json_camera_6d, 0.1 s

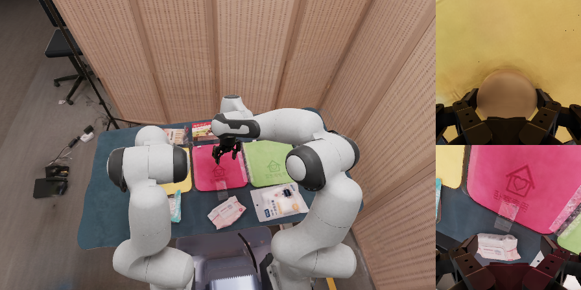R 38 75 1181, -6 84 55, 86 -24 45, 85. L -299 141 1315, 2 58 82, 95 25 -19, 76. Camera 1182, -1 -57 -82
{"right": {"position": [0.038, 0.075, 1.181], "rotation": [-0.507, -0.495, 0.706, 0.860, -0.236, 0.452], "gripper": 0.085}, "left": {"position": [-0.299, 0.141, 1.315], "rotation": [0.314, -0.779, 0.543, 0.949, 0.247, -0.194], "gripper": 0.076}}

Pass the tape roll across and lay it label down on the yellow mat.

{"right": {"position": [0.038, 0.075, 1.181], "rotation": [-0.507, -0.495, 0.705, 0.860, -0.237, 0.452], "gripper": 0.085}, "left": {"position": [-0.301, 0.138, 1.329], "rotation": [0.324, -0.783, 0.530, 0.946, 0.258, -0.196], "gripper": 0.036}}
